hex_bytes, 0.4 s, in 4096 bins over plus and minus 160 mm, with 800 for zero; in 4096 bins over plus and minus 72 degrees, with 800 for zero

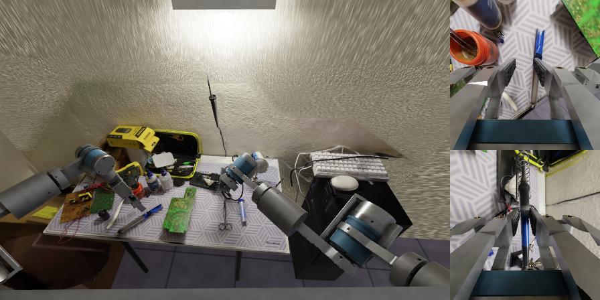R -18 747 613, -7 74 66, 16 -65 74, 19. L -370 788 499, 13 98 13, 69 1 -72, 37. Base. Camera 844, -1 69 73, 100 1 0

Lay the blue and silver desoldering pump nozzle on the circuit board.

800800800800800800FFF65095F76A7F07FF86397D800800800
